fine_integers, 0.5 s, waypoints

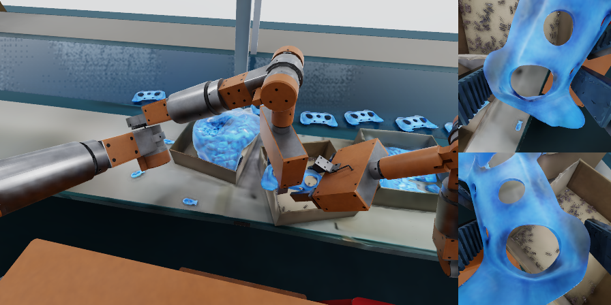R 389 -115 158, 26 54 -80, 90 -43 0, 88. L 390 -42 168, 4 -11 -99, -94 -35 0, 74. Base. Head 11 49. Camera 59 13 606, 65 13 -75, 19 -98 0
38906,-11473,15767,-22798,-14344,-7698,8800,38978,-4228,16758,25219,-17465,1488,7366,0,0,0,1992,8467

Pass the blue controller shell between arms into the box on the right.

38915,-11474,15783,-22777,-14346,-7702,6798,38945,-4260,16778,25198,-17502,1504,6246,0,-1,2,1979,8455
